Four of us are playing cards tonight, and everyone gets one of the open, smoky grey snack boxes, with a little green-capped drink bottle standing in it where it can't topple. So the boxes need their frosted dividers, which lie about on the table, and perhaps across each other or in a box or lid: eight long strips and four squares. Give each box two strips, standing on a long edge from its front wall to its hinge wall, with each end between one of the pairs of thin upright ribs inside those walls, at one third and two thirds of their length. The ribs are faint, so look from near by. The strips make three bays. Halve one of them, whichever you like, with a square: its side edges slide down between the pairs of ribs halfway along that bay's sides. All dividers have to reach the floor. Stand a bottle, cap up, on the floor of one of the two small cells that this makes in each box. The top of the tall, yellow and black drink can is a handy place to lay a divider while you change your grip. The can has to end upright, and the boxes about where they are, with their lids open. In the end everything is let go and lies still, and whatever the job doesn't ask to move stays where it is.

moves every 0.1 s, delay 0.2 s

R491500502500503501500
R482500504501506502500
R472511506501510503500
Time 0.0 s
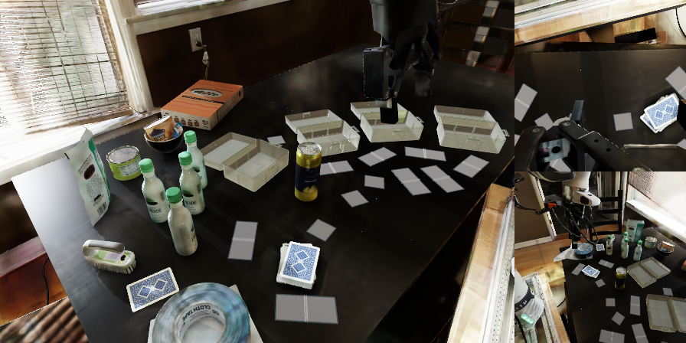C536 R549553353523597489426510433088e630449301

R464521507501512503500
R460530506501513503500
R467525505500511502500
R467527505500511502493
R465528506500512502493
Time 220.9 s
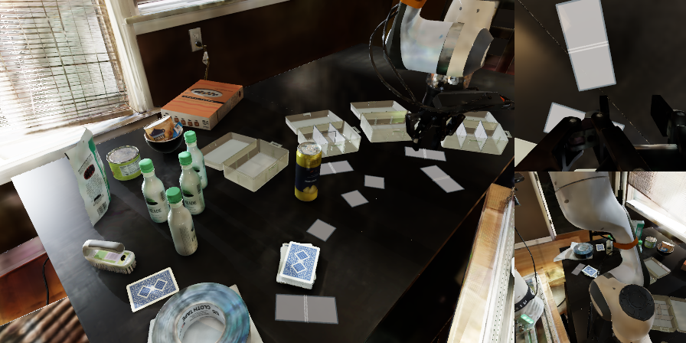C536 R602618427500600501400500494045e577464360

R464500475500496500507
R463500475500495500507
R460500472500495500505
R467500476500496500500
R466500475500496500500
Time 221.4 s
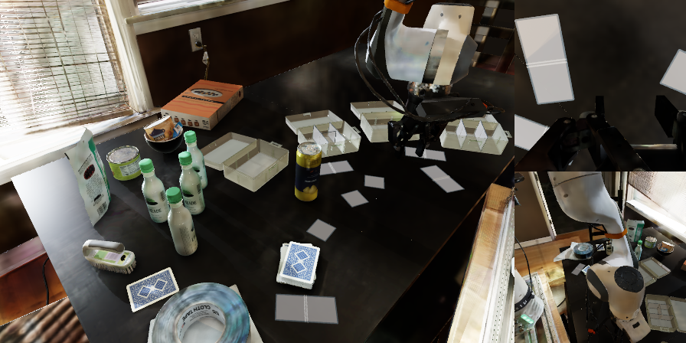C536 R588619420500600500401500486053e574462355

R465500475500495500500
R461500473501495500500
R468500477501496500500
R466500476501496500506
R465500475500496500506
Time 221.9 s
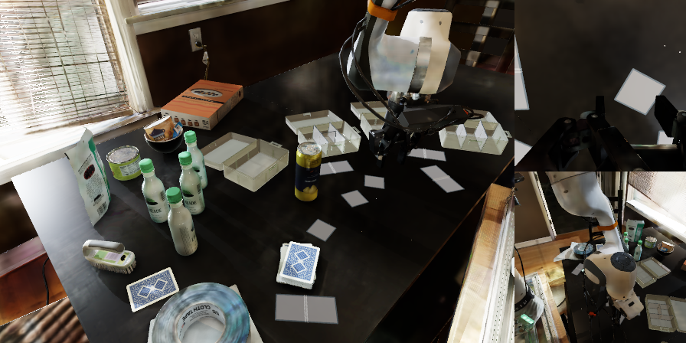C536 R574620413500600500403500478052e571461350

R464500474500495500505
R469500477500496500500
R473502479500497500500
R479503482500497500500
R483504484
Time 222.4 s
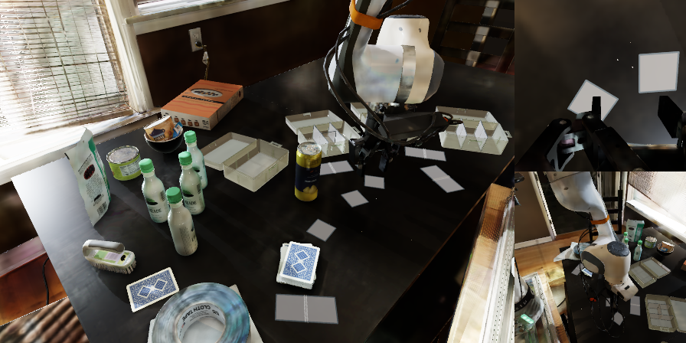C536 R561621406500600500405500470058e568461345

R485505487500498499500
R487505489
R489505491
R490505492501500499500
R491506493
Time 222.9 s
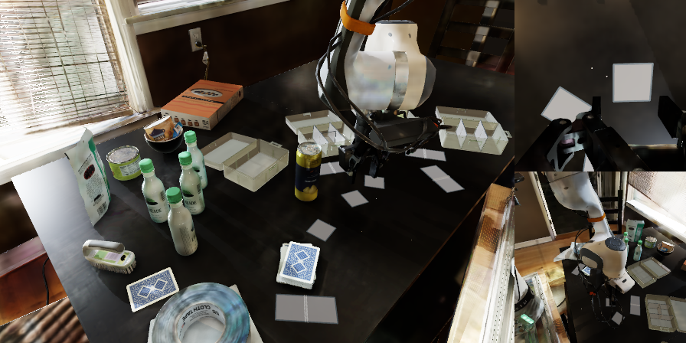C536 R555622401499600499406499466058e567461343

R491506494501500499500
R492506494
R495506496
R497506498
R498505499
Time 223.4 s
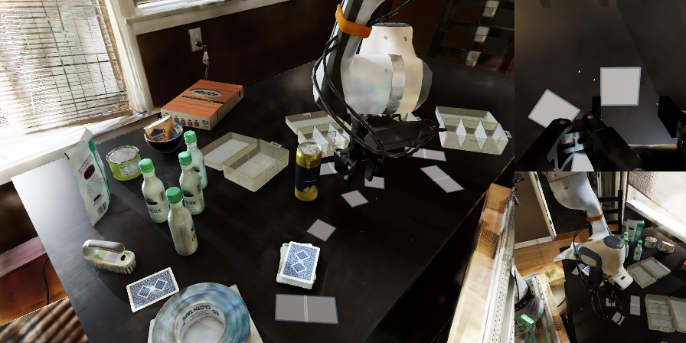C536 R552622399499600499407498464058e566461343

R499505500
R498505500
R498505500
R498505500
R499504500
R499502500
hold
